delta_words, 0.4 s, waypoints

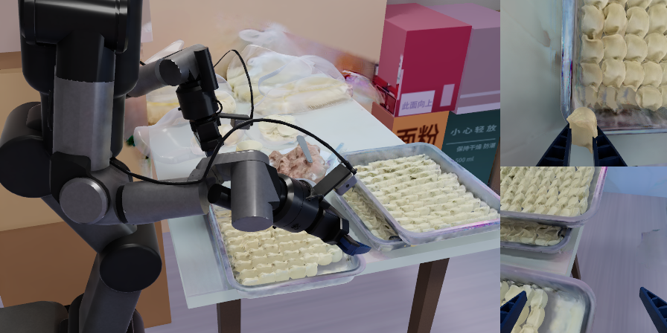R 190 616 818, 69 60 41, 48 5 -88, 101. L -87 658 1130, 24 97 -8, 29 -15 -95, 16. Camera 769, 0 50 87, 100 0 0

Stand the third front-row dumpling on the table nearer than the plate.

L right 59 down 42 away 76 tipaway 5 ccw 7 tipleft 6 close 6
